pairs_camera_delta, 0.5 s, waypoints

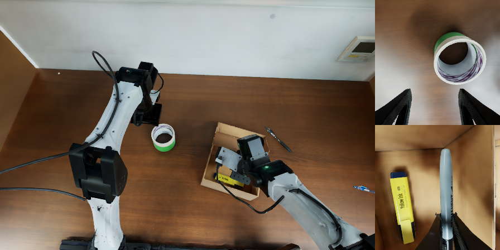R 171 138 782, -14 5 99, 38 -92 10, 12. L -136 -6 783, -1 45 89, 99 12 -5, 50. Camera 848, 0 -45 -89

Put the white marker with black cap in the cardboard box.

R: position x=+1 y=+26 z=+38 rotation rx=-3.2 ry=-0.5 rz=-0.1 grip=-4 | L: position x=+0 y=+0 z=+0 grip=-1
